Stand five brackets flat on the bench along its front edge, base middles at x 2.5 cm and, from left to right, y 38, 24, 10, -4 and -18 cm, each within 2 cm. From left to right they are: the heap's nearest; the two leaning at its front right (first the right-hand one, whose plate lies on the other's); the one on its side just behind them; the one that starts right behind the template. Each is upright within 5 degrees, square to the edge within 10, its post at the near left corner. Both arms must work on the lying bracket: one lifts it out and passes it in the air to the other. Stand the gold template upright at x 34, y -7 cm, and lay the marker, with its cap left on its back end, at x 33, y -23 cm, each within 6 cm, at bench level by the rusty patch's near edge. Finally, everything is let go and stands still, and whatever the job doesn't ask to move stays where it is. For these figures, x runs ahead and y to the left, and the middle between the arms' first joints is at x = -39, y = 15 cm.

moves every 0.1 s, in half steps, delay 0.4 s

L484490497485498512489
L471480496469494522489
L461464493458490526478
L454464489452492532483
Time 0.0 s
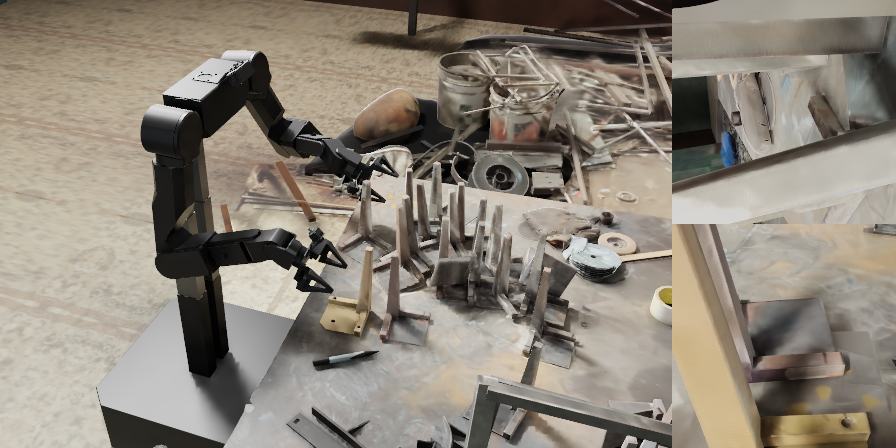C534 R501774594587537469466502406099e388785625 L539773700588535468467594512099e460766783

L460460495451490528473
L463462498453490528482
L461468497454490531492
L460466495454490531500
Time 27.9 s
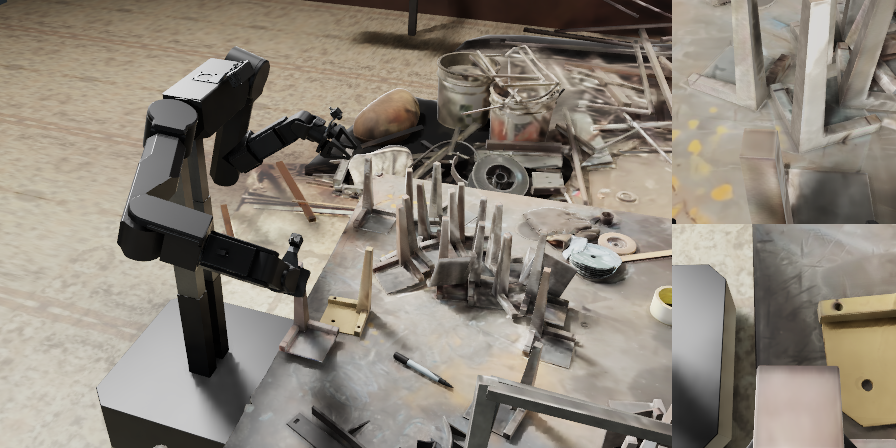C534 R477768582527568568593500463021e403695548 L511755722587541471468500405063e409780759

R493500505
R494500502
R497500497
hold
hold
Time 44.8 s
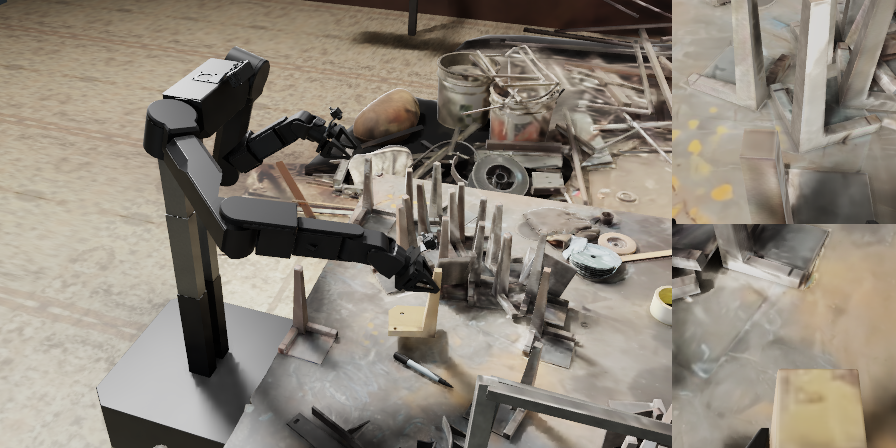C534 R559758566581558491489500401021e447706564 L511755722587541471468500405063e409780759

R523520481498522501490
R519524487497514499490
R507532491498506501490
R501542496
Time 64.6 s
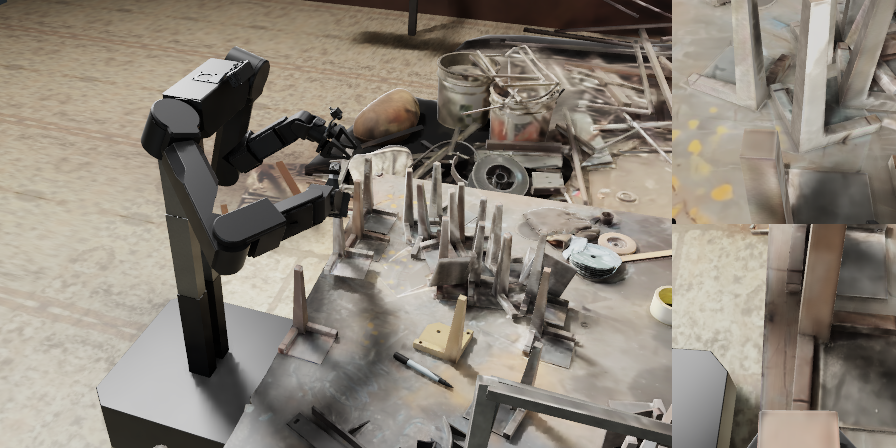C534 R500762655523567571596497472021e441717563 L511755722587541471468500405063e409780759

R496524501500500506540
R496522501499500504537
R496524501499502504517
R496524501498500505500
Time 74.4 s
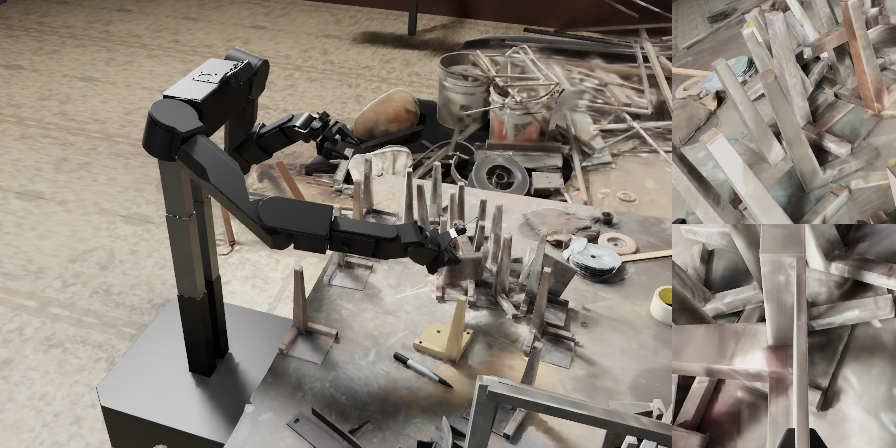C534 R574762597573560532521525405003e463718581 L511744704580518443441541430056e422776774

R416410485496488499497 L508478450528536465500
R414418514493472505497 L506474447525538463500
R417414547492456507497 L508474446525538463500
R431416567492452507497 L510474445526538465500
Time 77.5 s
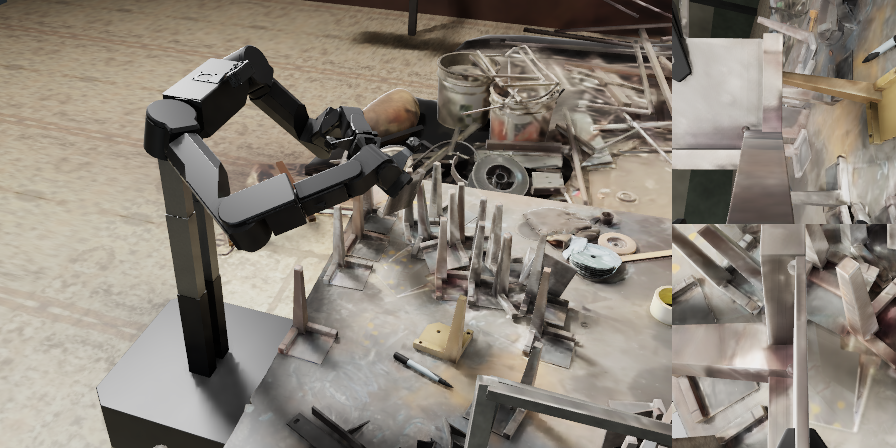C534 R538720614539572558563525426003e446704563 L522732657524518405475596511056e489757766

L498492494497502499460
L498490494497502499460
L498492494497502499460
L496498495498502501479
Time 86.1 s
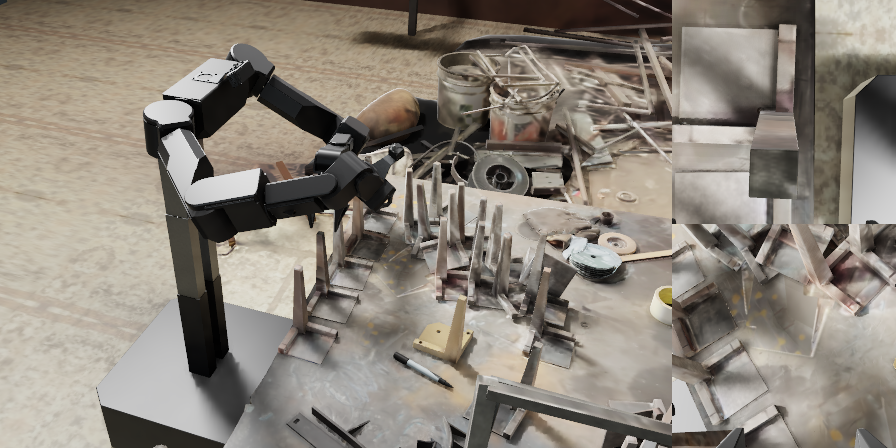C534 R525706581539571558563525427039e432690555 L490756626490591459405504531063e513731720

L500454513
L494476506e509464507
L501482502e509466507
L506486504501502491500
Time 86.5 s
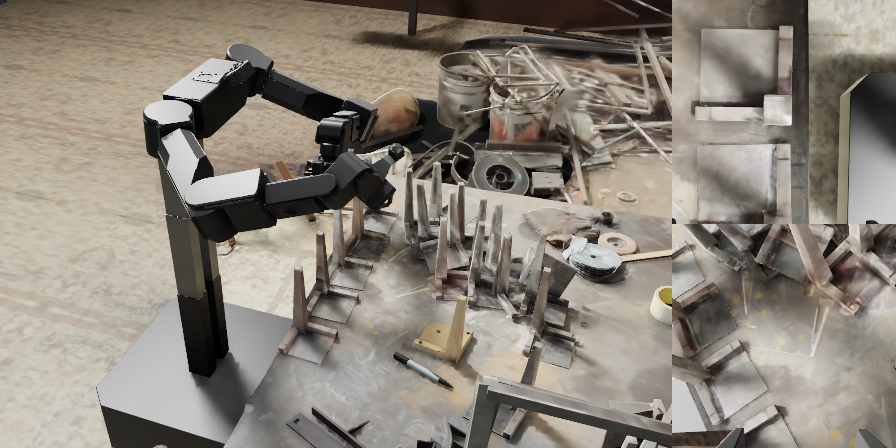C534 R525706581539571558563525427039e432690555 L492739631490590458405504531063e518718724

L497492499
L493492498
L495490498
L497490499
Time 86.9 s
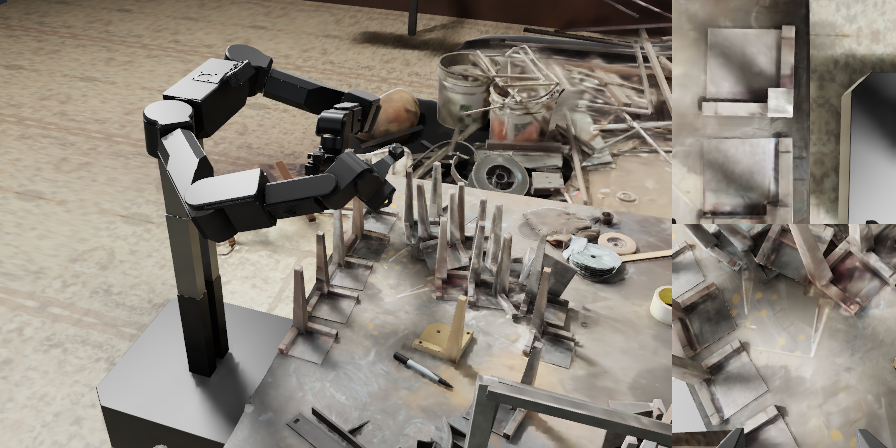C534 R525706581539571558563525427039e432690555 L492736632490590458405504531063e519713726

L497494499
hold
hold
hold
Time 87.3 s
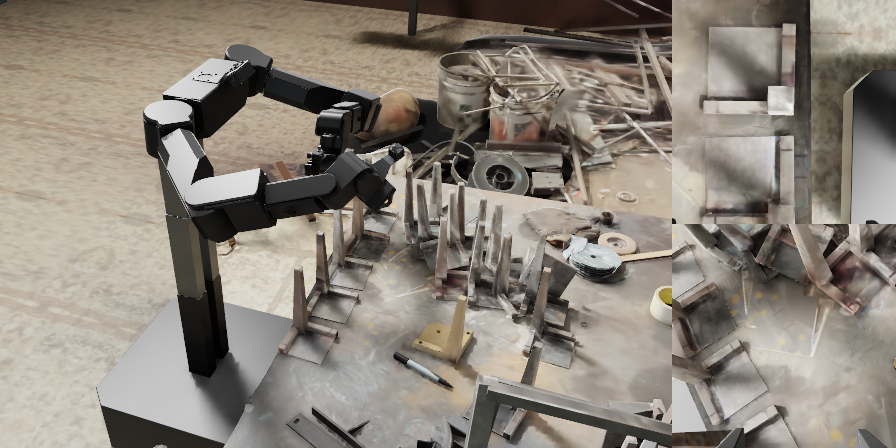C534 R525706581539571558563525427039e432690555 L492736633491590458405505532063e520712726

hold
hold
hold
hold
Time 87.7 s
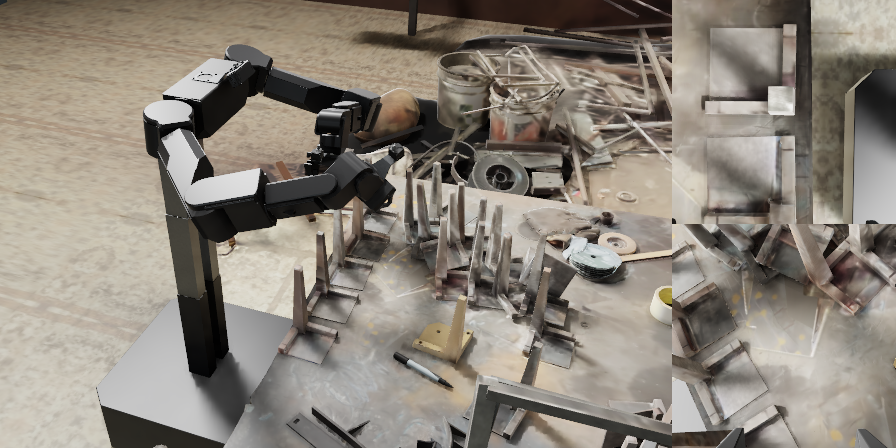C534 R525706581539571558563525427039e432690555 L491735633491590458405506532063e520712726

hold
hold
hold
hold
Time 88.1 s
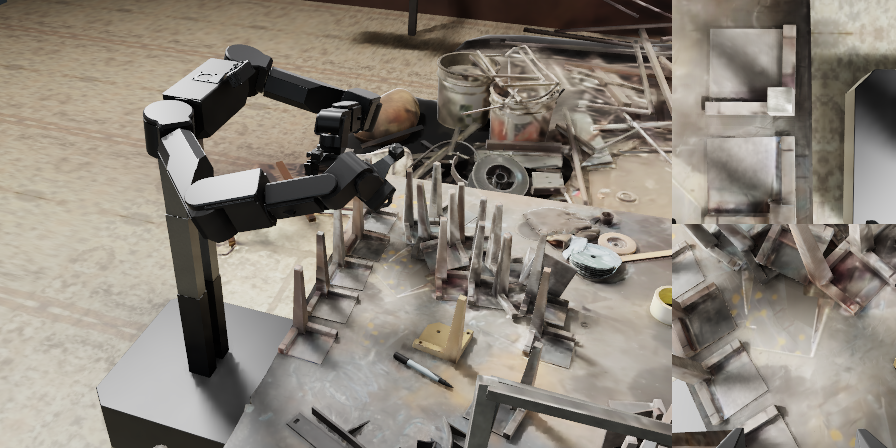C534 R525706581539571558563525427039e432690555 L491735632491590458406506532063e520712726

hold
hold
hold
hold
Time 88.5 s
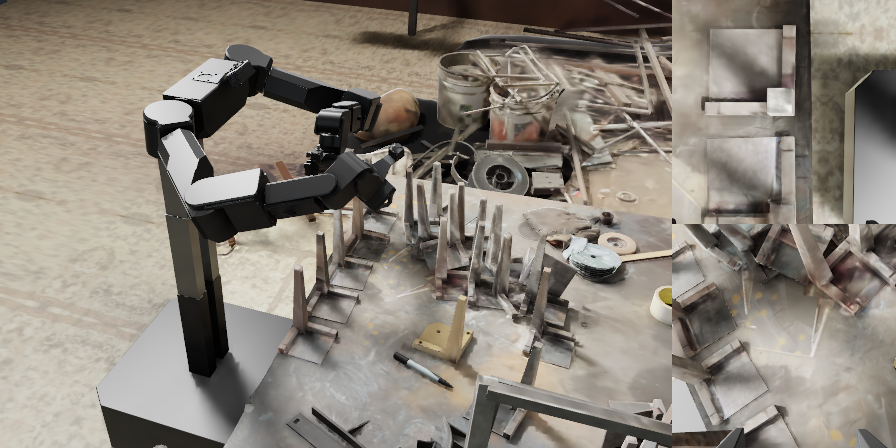C534 R525706581539571558563525427039e432690555 L491735632491590458406506532063e520712726

done
